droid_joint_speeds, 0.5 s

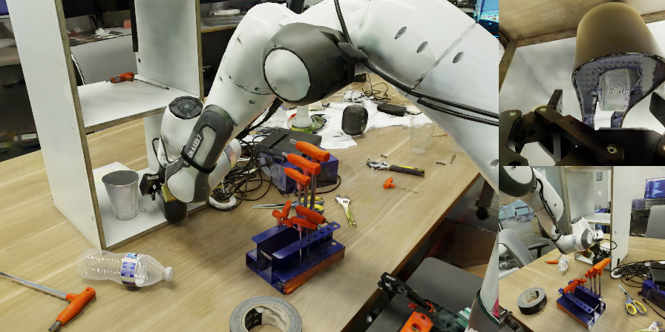R joints 13 56 -15 -91 -9 175 33, 797 -8 61, 49 -16 -86, 30 95 -1, 83. Camera -33 558 634, 62 -65 -45, -72 -69 0

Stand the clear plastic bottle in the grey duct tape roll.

[0.07, -0.27, -0.03, -0.30, -0.02, 0.04, -0.01, 0.00]
